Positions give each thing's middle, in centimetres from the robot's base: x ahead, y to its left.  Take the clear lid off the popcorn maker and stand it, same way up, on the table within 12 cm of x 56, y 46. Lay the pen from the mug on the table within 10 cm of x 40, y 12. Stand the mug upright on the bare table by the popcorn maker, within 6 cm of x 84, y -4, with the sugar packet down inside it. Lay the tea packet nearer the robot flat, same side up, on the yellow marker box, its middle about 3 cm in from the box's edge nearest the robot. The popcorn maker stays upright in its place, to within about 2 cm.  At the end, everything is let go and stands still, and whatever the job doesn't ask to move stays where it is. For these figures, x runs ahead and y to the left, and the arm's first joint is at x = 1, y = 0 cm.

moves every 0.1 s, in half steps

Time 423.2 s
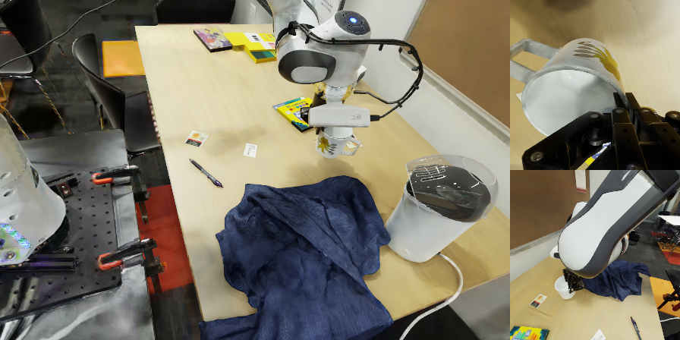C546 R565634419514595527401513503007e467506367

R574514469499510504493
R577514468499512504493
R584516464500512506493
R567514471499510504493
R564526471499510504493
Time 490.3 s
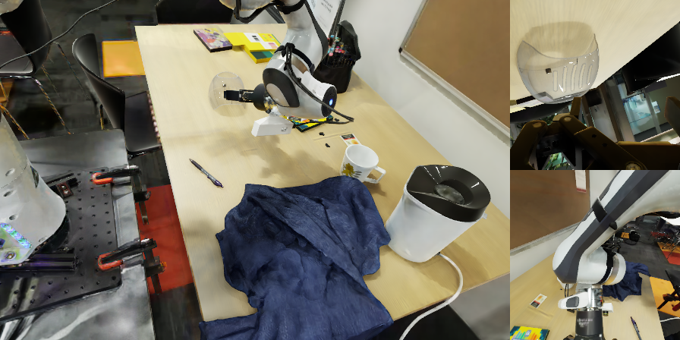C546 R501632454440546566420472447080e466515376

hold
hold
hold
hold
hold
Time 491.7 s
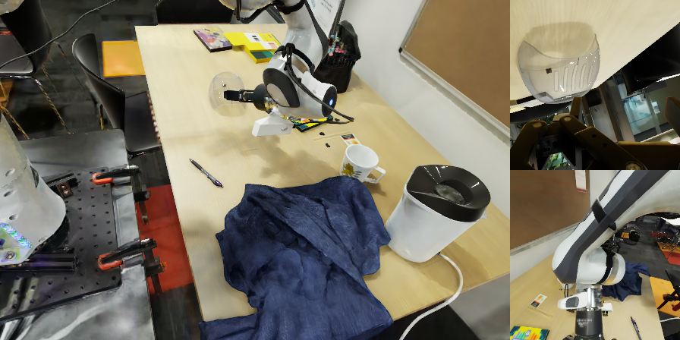C546 R501632454440546566420472447080e466515376

done
